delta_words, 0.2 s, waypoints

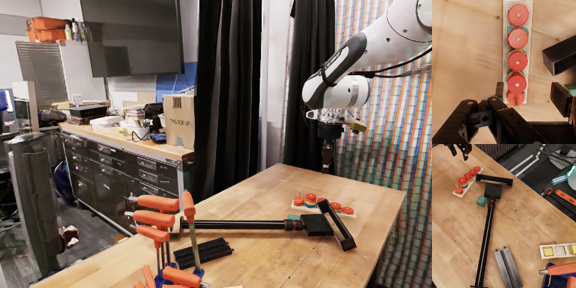R 375 314 835, 1 100 -1, -39 0 -92, 52. Camera 475, -1 25 97, 100 2 0

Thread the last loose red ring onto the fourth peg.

done
